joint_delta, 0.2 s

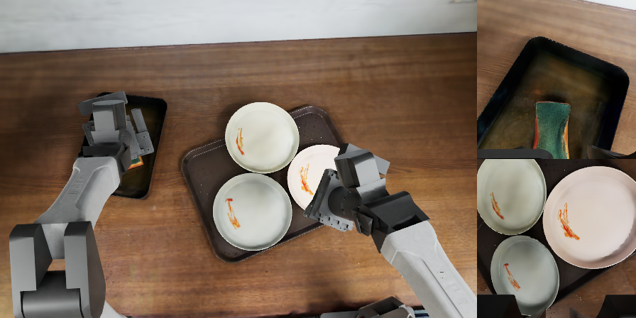R joints 15 68 49 -46 -5 40, 224 -143 130, 39 20 -90, -34 -88 -34, 29. L joints -1 104 63 -10 -9 -12, 428 257 67, 62 15 -77, 24 -97 1, 74. Camera 50 33 926, 36 -4 -93, -7 -100 1

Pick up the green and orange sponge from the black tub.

R498505501496499499499 L507527502516502504500
